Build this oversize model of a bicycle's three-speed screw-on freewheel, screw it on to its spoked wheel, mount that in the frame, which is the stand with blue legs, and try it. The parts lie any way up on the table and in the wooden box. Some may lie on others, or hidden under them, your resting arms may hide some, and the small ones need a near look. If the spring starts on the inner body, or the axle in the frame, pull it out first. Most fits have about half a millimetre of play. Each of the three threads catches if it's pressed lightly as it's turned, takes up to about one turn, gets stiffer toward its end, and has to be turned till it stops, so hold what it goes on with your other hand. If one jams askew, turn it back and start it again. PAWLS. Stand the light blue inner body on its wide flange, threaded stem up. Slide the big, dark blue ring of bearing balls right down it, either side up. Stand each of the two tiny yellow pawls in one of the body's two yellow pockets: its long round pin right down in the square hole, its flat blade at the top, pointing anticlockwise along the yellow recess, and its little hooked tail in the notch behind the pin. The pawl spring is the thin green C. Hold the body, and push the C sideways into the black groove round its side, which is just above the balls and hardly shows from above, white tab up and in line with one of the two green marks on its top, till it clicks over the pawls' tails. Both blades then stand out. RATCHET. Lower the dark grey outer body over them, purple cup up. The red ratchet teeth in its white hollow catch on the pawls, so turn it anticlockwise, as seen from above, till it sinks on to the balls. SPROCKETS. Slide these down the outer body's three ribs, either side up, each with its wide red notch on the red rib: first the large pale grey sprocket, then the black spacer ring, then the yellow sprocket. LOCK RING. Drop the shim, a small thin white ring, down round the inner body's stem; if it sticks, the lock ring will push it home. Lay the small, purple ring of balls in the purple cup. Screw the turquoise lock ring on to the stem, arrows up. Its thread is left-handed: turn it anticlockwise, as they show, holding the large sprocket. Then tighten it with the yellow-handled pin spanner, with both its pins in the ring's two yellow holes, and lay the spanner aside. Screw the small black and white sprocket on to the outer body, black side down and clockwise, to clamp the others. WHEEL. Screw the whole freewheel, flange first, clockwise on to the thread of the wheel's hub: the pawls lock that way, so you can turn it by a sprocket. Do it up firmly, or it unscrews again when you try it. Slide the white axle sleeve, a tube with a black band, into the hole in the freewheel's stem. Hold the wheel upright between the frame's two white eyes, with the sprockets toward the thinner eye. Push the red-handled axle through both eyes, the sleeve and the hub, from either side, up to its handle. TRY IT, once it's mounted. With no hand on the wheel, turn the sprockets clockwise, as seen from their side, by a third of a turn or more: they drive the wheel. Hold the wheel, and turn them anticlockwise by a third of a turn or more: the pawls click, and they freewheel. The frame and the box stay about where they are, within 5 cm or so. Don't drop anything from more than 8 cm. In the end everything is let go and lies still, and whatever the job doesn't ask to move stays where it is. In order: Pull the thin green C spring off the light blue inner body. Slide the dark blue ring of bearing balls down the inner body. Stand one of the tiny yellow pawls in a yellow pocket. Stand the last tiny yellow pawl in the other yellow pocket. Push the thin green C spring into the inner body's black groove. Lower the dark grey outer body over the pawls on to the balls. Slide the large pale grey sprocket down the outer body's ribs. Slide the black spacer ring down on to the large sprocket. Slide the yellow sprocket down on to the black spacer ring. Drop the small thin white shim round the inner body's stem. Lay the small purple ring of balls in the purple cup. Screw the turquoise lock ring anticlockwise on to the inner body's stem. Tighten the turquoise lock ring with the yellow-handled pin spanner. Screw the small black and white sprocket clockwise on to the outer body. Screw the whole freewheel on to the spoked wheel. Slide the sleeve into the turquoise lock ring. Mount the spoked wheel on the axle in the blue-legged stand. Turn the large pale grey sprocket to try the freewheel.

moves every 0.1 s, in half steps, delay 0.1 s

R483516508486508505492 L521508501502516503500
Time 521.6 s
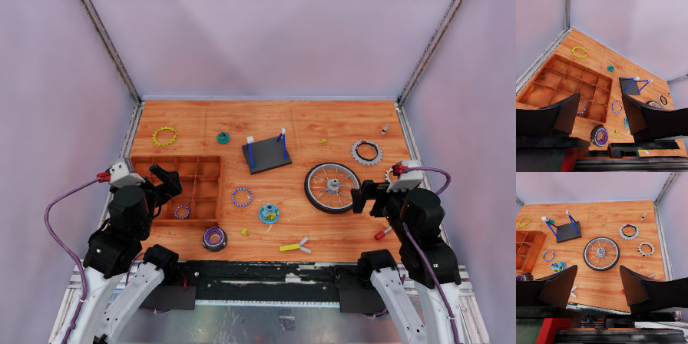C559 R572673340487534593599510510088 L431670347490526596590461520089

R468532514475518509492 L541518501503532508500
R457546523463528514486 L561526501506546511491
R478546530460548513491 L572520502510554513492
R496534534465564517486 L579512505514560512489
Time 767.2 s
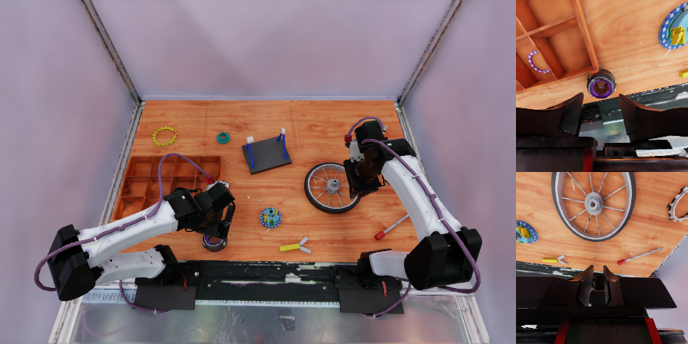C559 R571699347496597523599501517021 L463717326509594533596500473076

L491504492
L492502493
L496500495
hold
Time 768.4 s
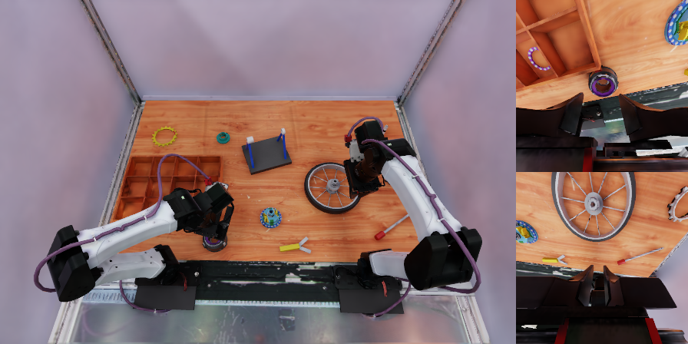C559 R571699347496597523599501517021 L461717325508595531596501472076

L509518505
L509516508
L509518508
L510518510
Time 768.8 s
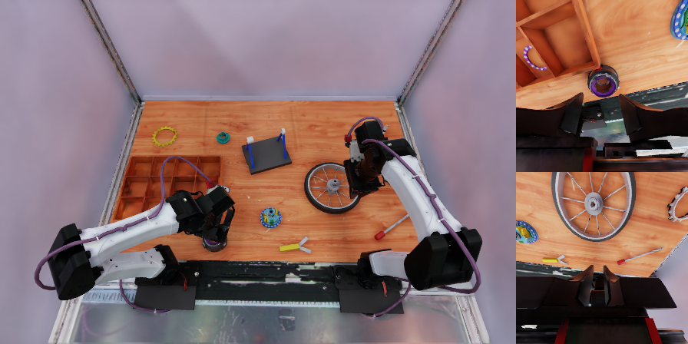C559 R571699347496597524599501517021 L461720324507595530596502471076

L510516510505496496500
L511516511505496496500
L513516510505498496500
L511516511
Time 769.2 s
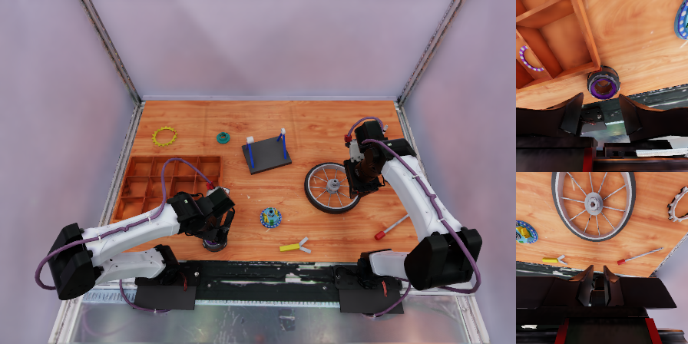C559 R571699347496597524599501517021 L461722324507595530596502471076

L510518510
L510518510505496496500
L510516510505496496500
L510510510
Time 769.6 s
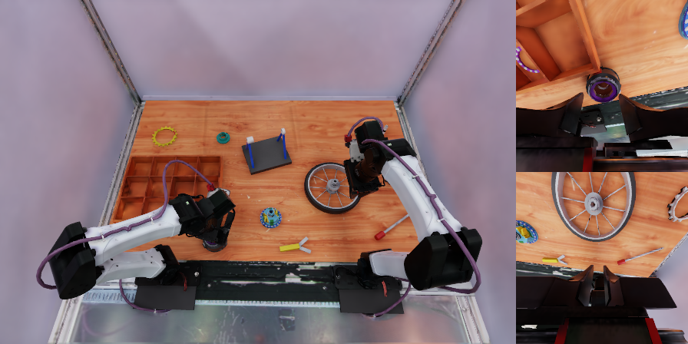C559 R571699347496597524599501517021 L461724324507595530596502471076

L511504511505498496500
L511502511
L510504510
L509504508
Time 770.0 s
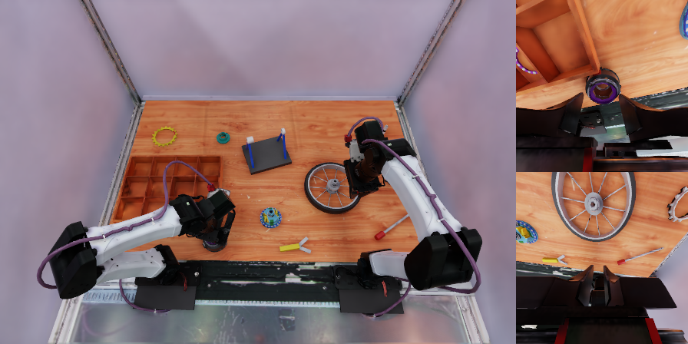C559 R571699347496597524599501517021 L461725324508595530596502471076

L508502507
L505502506
L502500503
hold
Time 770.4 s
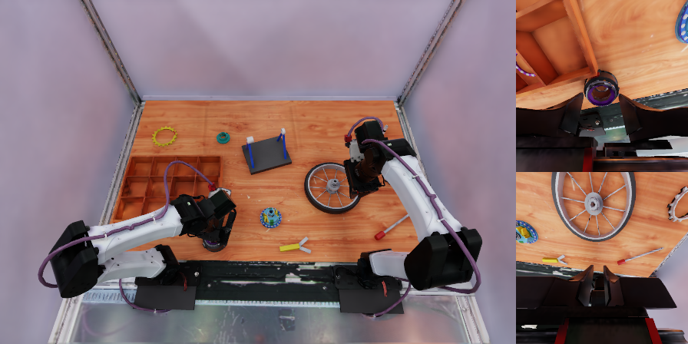C559 R571699347496597524599501517021 L462725325509595531596501471076

hold
L498500501501498502460
L498500501500498500460
L497500500498500501460
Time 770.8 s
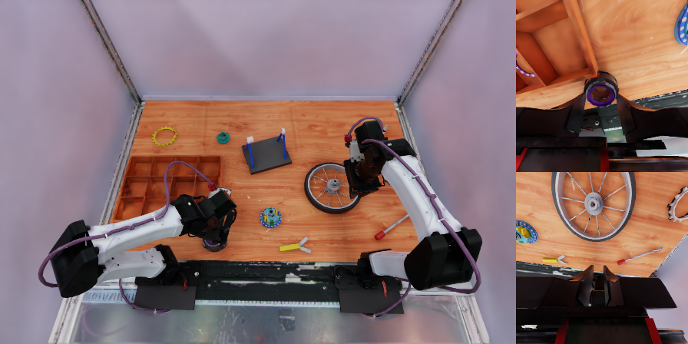C559 R571699347496597524599501517021 L462725325508594532596501472064

L499500498498500501460
L499500498498500501460
L499500498498500501460
hold
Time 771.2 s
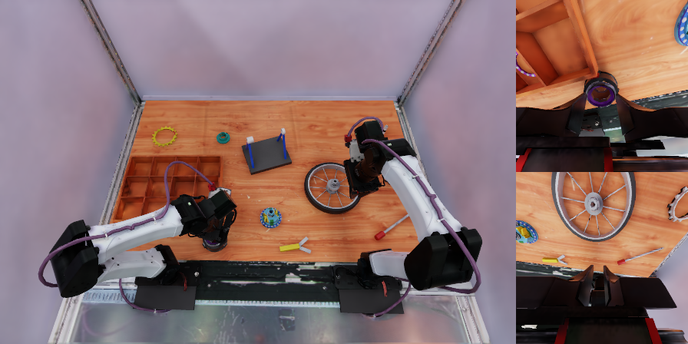C559 R571699347496597524599501517021 L462725325508594532596501472063

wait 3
R479504486511498504500 L499470498
R460510470523494507500 L499440498
R453510468527494509500 L500428500
R439506474540494512500 L512414506500504497490
R435508482544498514500 L516414505500510500490
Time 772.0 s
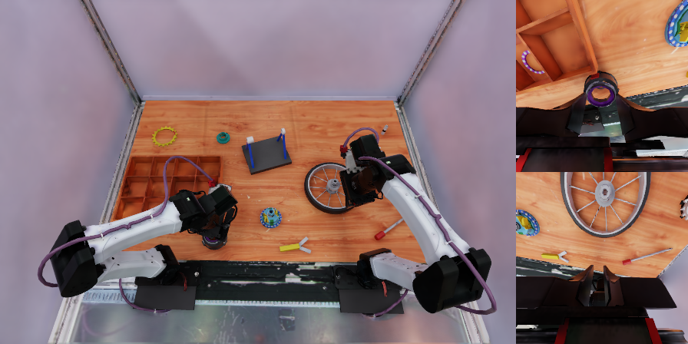C559 R566701340491595530598502522021 L463719326508594532596501472063

R450512493535500509500 L511434501498510501490
R449506496537504512500 L533448510497522502490
R448502502540506512500 L549464515496534505490
R450508498536504510500 L552470515495538504490
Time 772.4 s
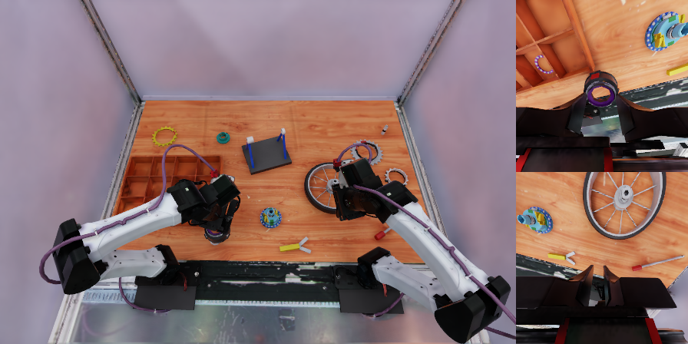C559 R558704334484589544596503529021 L467710328509594532595501469063

R447502493541506514500 L569468520497542500490
R448498497544512514500 L575468523499546496490
R449500496540510512500 L575470523501542494490
R449498496542512516500 L584474524500546493490
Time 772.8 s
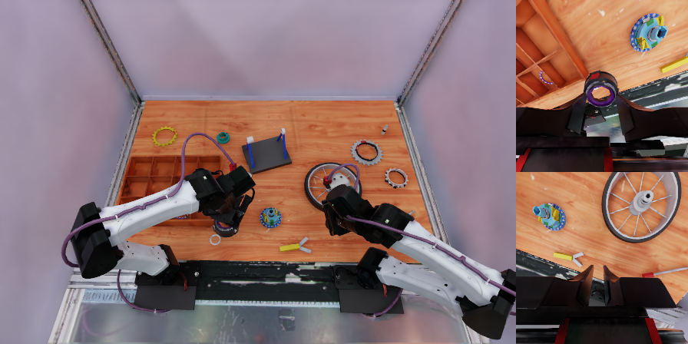C559 R550707327476580555593502537021 L475707332510595528589504455063

R449494499545516519500 L591476526501546492490
R452494499542516518500 L588476526500544490490
R448494497544516521500 L594480527501546489490
R446492499545518523500 L595482525501548489490
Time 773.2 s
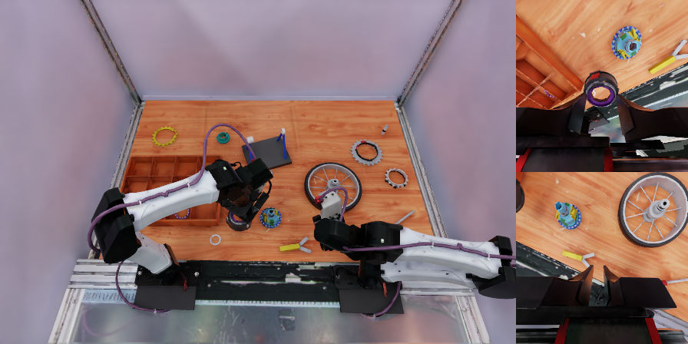C559 R542709322469569565590500543021 L486706336513596525580505440063

R449494496543516523500 L591482523503544488490
R447490493544514524500 L594486524503546488490
R450486498544514527500 L589488520503544488490
R450484493541512527500 L586488520503542488490
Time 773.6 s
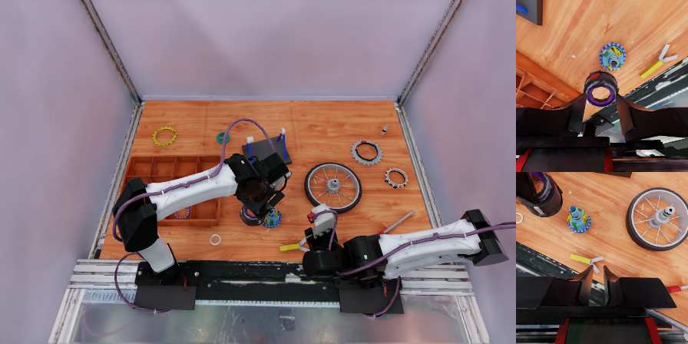C559 R535712318466557575590496544021 L497707340517596522568504427063

R459484499535510526500 L574488514503534488490
R463482501532510526500 L556492510503528488490
R464478500529506525500 L542494506501522489490
R468482497529504521500 L538494504500518487490
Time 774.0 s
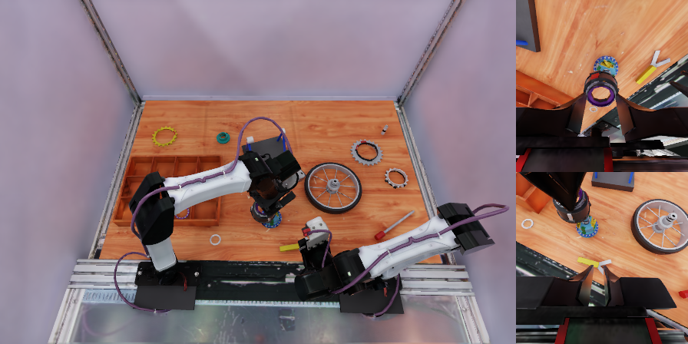C559 R530714315464546581590495543021 L504709343520596519559504419063

R470482498526504518500 L537494502500516487490
R473480498523504517500 L535492503502514486490
R473478498523502517500 L535490503502514486490
R471474495522500519500 L534492502503514488490
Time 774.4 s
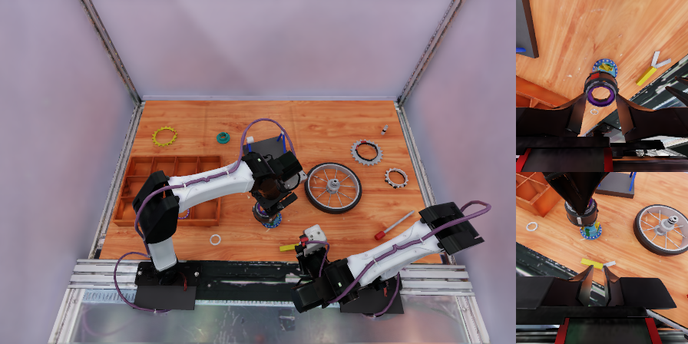C559 R528715314463539585591494542021 L506710343521596519556504417063

R468472494522500519500 L531496501501514489490
R471472495518500517500 L530496500500512490490
R473472498517500515500 L526492498500510490490
R477470500514500515500 L523490497500510490490
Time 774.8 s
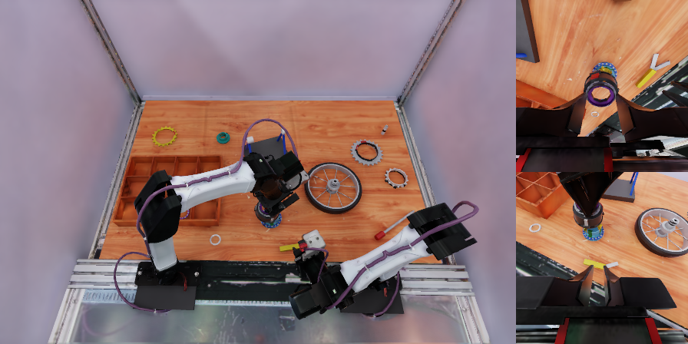C559 R526716313462534586590494542021 L507711344522596519555504416063

R480470500513500513500 L523486497500510490490
R483472501513500510500 L523486497500510490490
R483472501513500510500 L522486496500510490490
R486476501512500509500 L520486497500508490490
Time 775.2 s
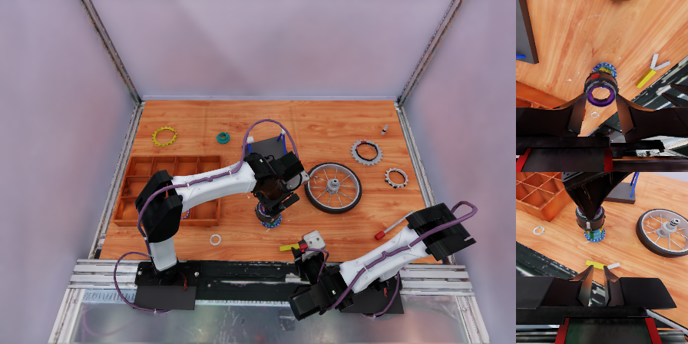C559 R525714313461532586591497542021 L508712344523596518554503416063

R492482503509500505500 L517486499501506492490
R498490504507500502500 L511488501502502493490
R500494503 L507490502
L501494502
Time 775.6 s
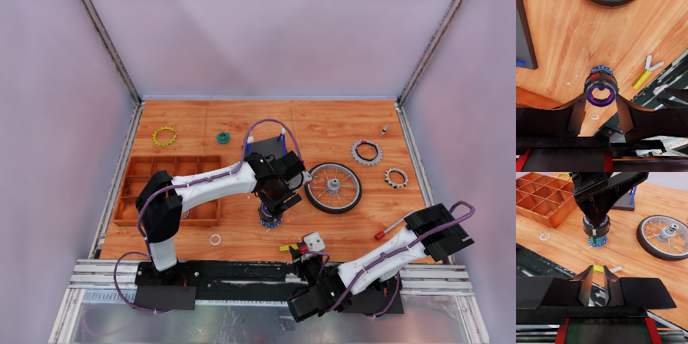C559 R523712313460527588591498542021 L510711343526595517551501414063

L498494501
L498494501
L498494501
L498494501
L498494501
L498494501
L498494501
L498496501
hold
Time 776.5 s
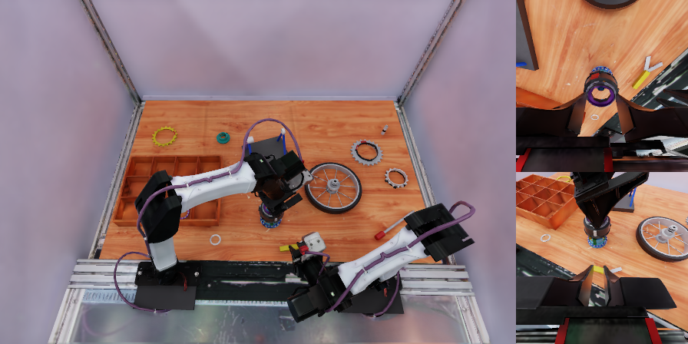C559 R523712313460526588591498542021 L510710344527595518551501414063

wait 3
L497502500
L494504499
L493508498500500503490
L493510498
L493518498
L493524498
L493526498
L490530497
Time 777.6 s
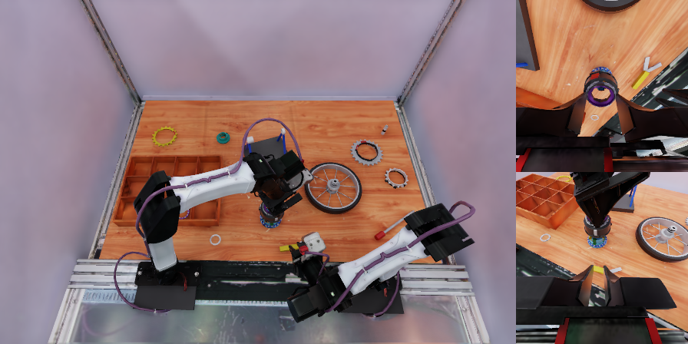C559 R523712313460526588591497542021 L511710344528594518551501414063

L492532496
L492530496
L493532498
L493532498
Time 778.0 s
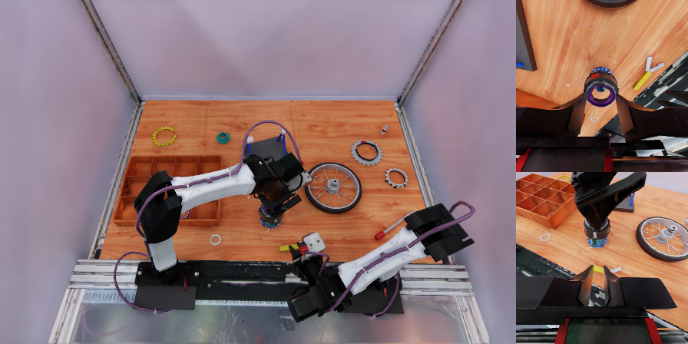C559 R523712313460526588591497542021 L510712343528594518551501414063

L493532498
L493534498
L492536499
L492536499
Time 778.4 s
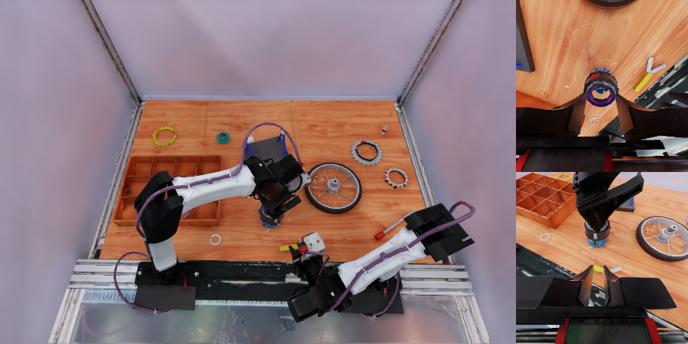C559 R523712313460526588591497542021 L511714344528594518551501414063

L490532497
L492526499
L492524499
L490524497498500507490
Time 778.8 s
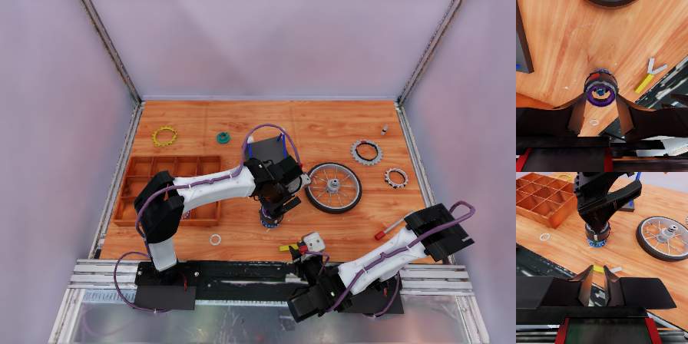C559 R523712313460526588591497542021 L511715344529594519551501414063

L490524497498500507490
L490522497498500507490
L493520498496500505490
L494516499
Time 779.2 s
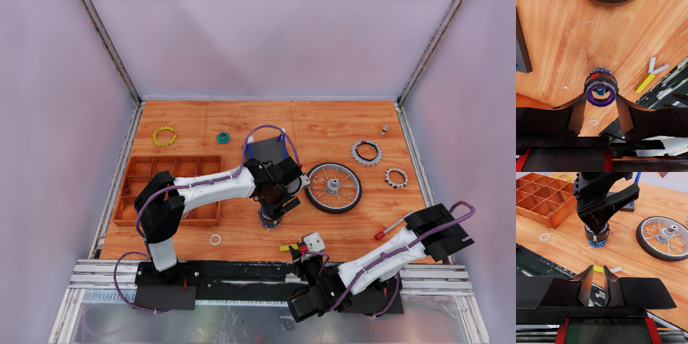C559 R523712313460526588591497542021 L510716343528594518551501414063

L497512500
L497508500
hold
hold
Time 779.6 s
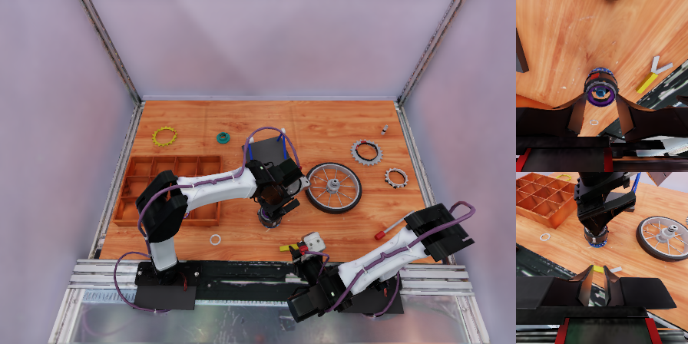C559 R523712313460526588591497542021 L509718343526595517551501414063

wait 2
L501502502
hold
L501506502
L502506503
L501504502
hold
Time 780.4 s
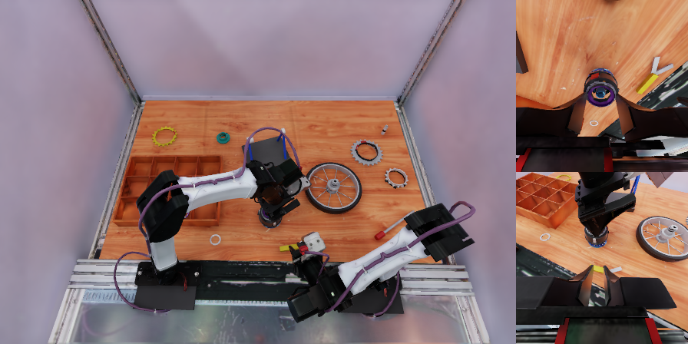C559 R523712313460526588591497542021 L510719343526595517551501414063

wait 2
L500502503
L500504503
L498506501498500501490
L500506500
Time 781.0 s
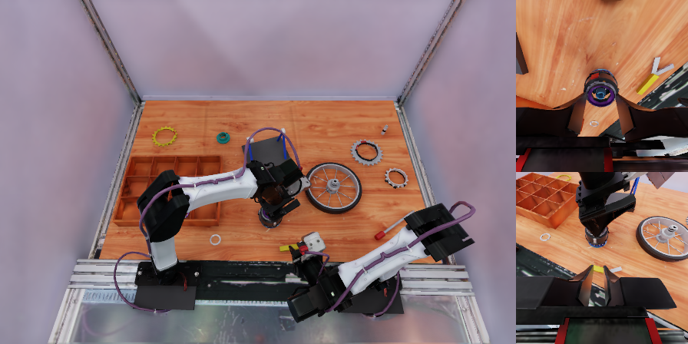C559 R523712313460526588591497542021 L510719343527595517551502414063

L500508500
L500508500
L501510502
L500514500
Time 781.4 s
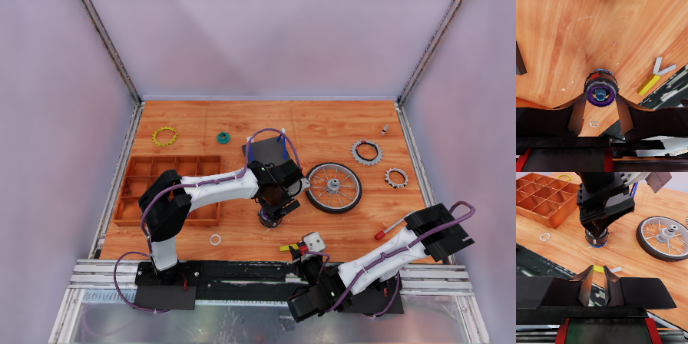C559 R523712313460526588591497542021 L510720343526595517551502414063

L500518500
L498520501
L497520500
L500500500500500500490
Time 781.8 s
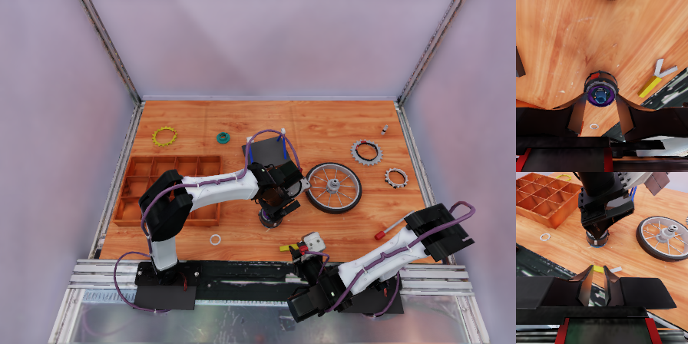C559 R523712313460526588591497542021 L510721344527595518551502414063

hold
L500498500
L500496500
L500494500
L500494500
L498494501500484500490
L498496501500470500490
L497498502500456500490
L498500504500446500490
L498502507500442500490
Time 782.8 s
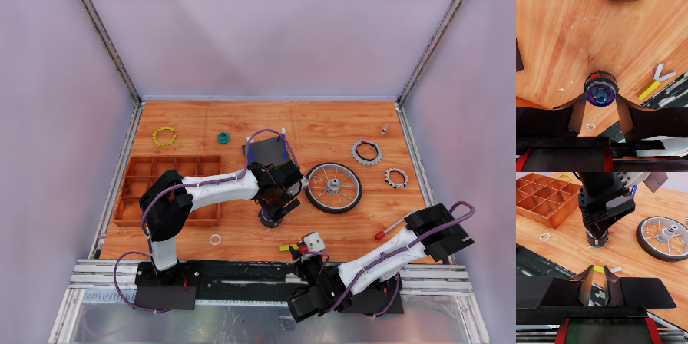C559 R523712313460526588591497542021 L510721344525595520559501419063

L498506507500438500490
L498504504500438503490
L497504502500438503490
L496504501500438503490
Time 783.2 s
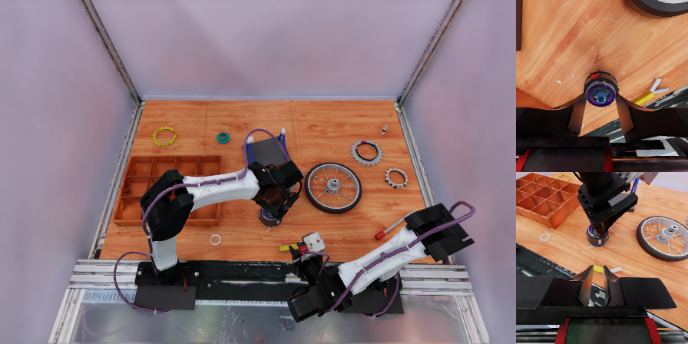C559 R523712313460526588591497542021 L510722345520594526577501437063

L494504499500438503490
L496502501500438503490
L492500503501436504490
L490500503502452506490
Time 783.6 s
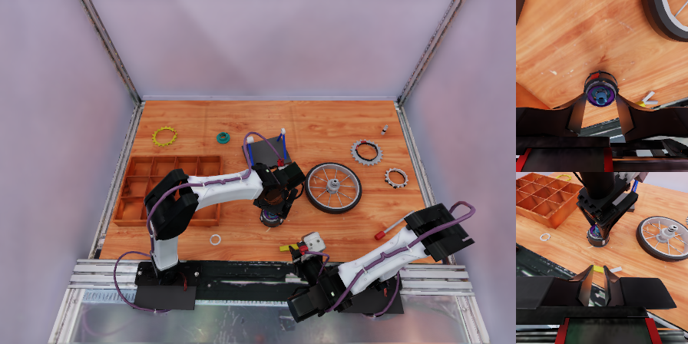C559 R523712313460526588591497542021 L510723345514595529591499458063

L488500504503466508490
L485500504505478509490
L485500504505486509490
L500500500500500500490
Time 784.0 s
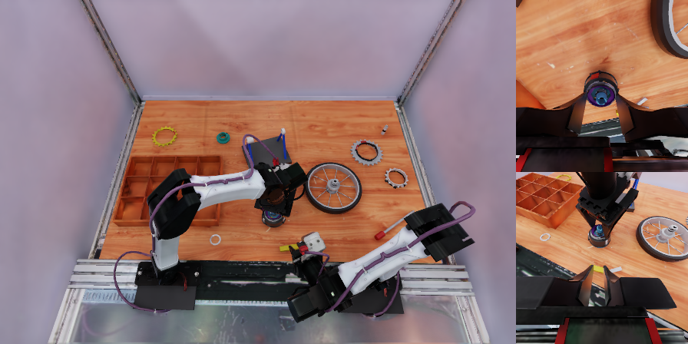C559 R523712313460526588591497542021 L511723345511595530596498471063

L500500500500500500490
hold
hold
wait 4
L500500500500500500515
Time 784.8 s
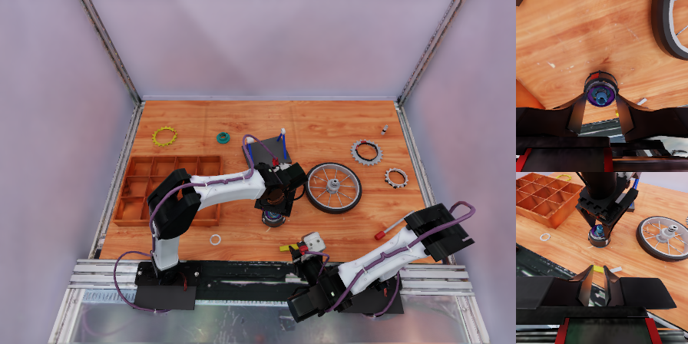C559 R523712313460526588591497542021 L511723345511595531596498472063

L500500500500500500515
L500500500500500500515
hold
hold
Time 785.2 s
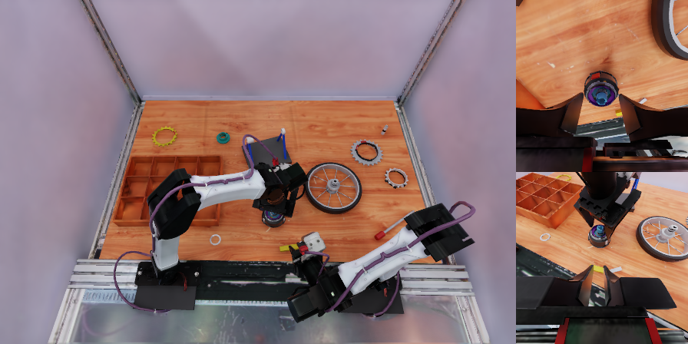C559 R523712313460526588591497542021 L511723345511595531596498472076

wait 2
R518496524496504498508 L498476501
R538492546492506499508 L495454504
R557492567488508497506 L494430505
R547502555491504492500 L495436504
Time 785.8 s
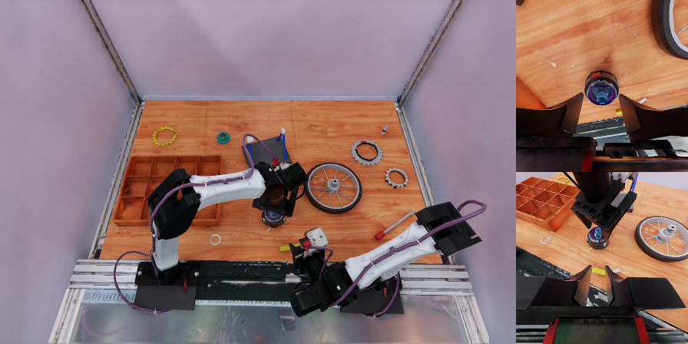C559 R526709317461528588592502540029 L511721345510595530596499472077

R541510550493500485508 L471444515502504499500
R541516550493496480508 L445456527502506499500
R554520564489500479506 L428454540503508498500
R537510545492496486500 L442460529503506498500
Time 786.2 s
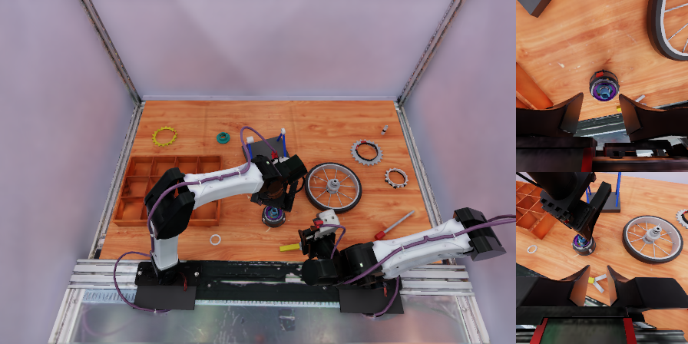C559 R534708326467532589594504534036 L508716349510595531596499472077

R526510540491492485508 L444466528502510496500
R527524542489488479508 L441476528502514496500
R543522560485494484506 L427480536502514496500
R527514542488490491500 L444476535504512495500
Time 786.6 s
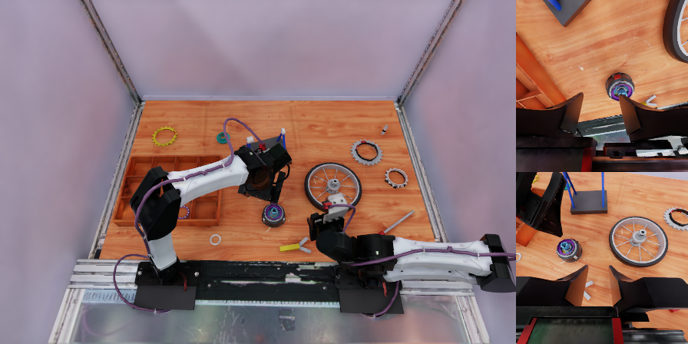C559 R543707336473538589596502528043 L498714354509595531596501470077

R515514536488482491508 L452472539505514491500
R509520538484478489508 L455474540507516490500
R525514556484486492506 L441478545507516490500
R510506543490484497500 L454478538507512490500
